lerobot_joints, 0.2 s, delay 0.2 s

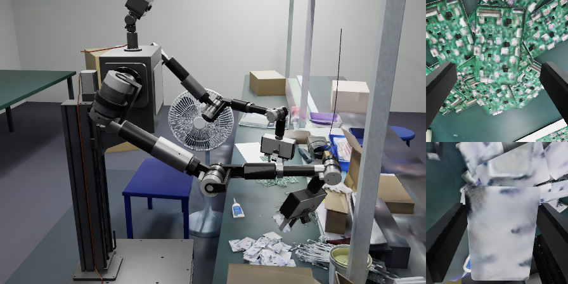R joints 152 -81 -86 -33 12 119 45, 627 -348 107, -37 24 -90, -74 -65 14, 43. L joints -134 -91 144 -62 -30 98 67, 663 225 71, -4 13 -99, -92 39 9, 54. Torso joints 557. Base. Camera 383 -1633 883, -1 94 -34, 100 1 0
{"right_j1.pos": 152.1, "right_j2.pos": -81.3, "right_j3.pos": -86.3, "right_j4.pos": -32.6, "right_j5.pos": 12.1, "right_j6.pos": 118.9, "right_j7.pos": 44.6, "right_grip.pos": 53, "left_j1.pos": -133.6, "left_j2.pos": -90.5, "left_j3.pos": 144.4, "left_j4.pos": -62.1, "left_j5.pos": -30.4, "left_j6.pos": 98.2, "left_j7.pos": 67.2, "left_grip.pos": 66, "t1.pos": 557.2, "forward.pos": 0.0, "left.pos": 0.0, "turn_left.pos": 0.0}

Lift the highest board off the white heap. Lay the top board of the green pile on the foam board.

{"right_j1.pos": 152.1, "right_j2.pos": -81.3, "right_j3.pos": -86.3, "right_j4.pos": -32.6, "right_j5.pos": 12.1, "right_j6.pos": 118.9, "right_j7.pos": 44.6, "right_grip.pos": 38, "left_j1.pos": -133.6, "left_j2.pos": -91.4, "left_j3.pos": 145.0, "left_j4.pos": -60.4, "left_j5.pos": -30.4, "left_j6.pos": 97.9, "left_j7.pos": 69.2, "left_grip.pos": 67, "t1.pos": 557.2, "forward.pos": 0.0, "left.pos": 0.0, "turn_left.pos": 0.0}
